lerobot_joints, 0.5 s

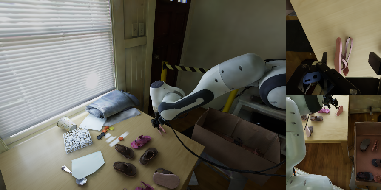R joints 26 60 -5 -73 -13 128 35, 684 225 109, 3 -26 -97, 5 97 -26, 74. Camera 176 702 754, 73 -45 -52, -51 -86 3
{"j1.pos": 25.7, "j2.pos": 59.5, "j3.pos": -5.1, "j4.pos": -73.3, "j5.pos": -13.3, "j6.pos": 128.1, "j7.pos": 35.1, "grip.pos": 84}

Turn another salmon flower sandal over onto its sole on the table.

{"j1.pos": 25.5, "j2.pos": 64.7, "j3.pos": -5.4, "j4.pos": -67.7, "j5.pos": -13.1, "j6.pos": 125.9, "j7.pos": 35.2, "grip.pos": 83}
